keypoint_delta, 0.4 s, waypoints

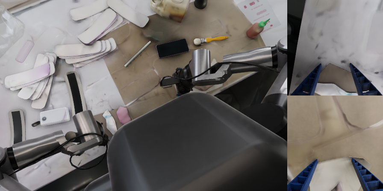R 167 892 197, -16 99 -3, -18 0 98, 79. L -213 893 -40, -11 99 -12, -75 0 66, 63. Camera 905, 0 99 17, 100 0 0

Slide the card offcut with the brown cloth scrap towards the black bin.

R565501513498500494505501505 L500500500497500503503500497
